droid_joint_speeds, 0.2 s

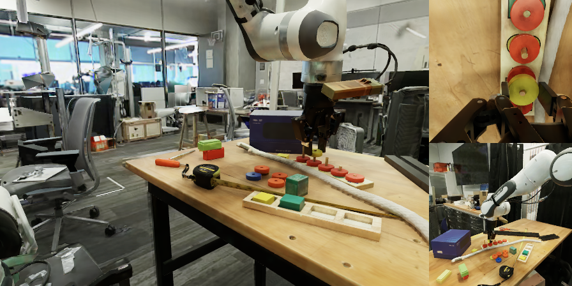R joints 10 28 -8 -100 10 135 -74, 687 50 55, 11 5 -99, -94 32 -9, 35. Camera 58 -288 220, 64 74 -21, 75 -66 -1

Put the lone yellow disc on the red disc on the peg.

[-0.01, 0.19, -0.01, 0.29, -0.02, -0.34, 0.04, 1.00]
